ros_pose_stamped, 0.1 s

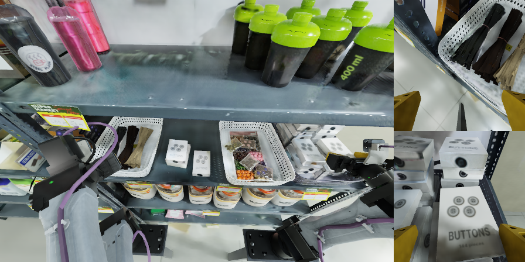R 269 -507 120, 92 1 -38, 3 -100 3, 92. L 163 366 136, 51 43 -75, 64 -77 0, 93. Camera -57 27 584, 67 2 -74, 4 -100 0
right_pose: {position: {x: 0.2694, y: -0.5073, z: 0.1196}, orientation: {x: 0.831, y: 0.020, z: 0.557, w: 0.004}}
right_gripper: {position: 0.0919}
left_pose: {position: {x: 0.1633, y: 0.3663, z: 0.1359}, orientation: {x: -0.879, y: -0.319, z: -0.333, w: 0.123}}
left_gripper: {position: 0.0928}

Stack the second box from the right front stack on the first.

right_pose: {position: {x: 0.2736, y: -0.5218, z: 0.1324}, orientation: {x: 0.803, y: 0.056, z: 0.593, w: 0.005}}
right_gripper: {position: 0.0930}
left_pose: {position: {x: 0.1632, y: 0.3662, z: 0.1356}, orientation: {x: -0.879, y: -0.319, z: -0.333, w: 0.123}}
left_gripper: {position: 0.0930}
